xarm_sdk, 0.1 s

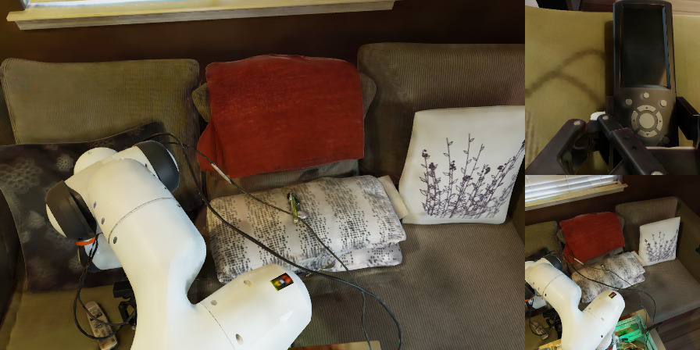R 277 231 38, -69 -5 -72, -8 100 1, 57. Camera -208 -32 1260, 64 -6 -77, -9 -100 0
arm.set_servo_cartesian([277.4, 231.1, 38.2, 179.6, -44.1, -175.4])
arm.set_gripper_position(552)

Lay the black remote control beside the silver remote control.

arm.set_servo_cartesian([277.8, 228.5, 38.2, 180.0, -44.3, -175.7])
arm.set_gripper_position(166)
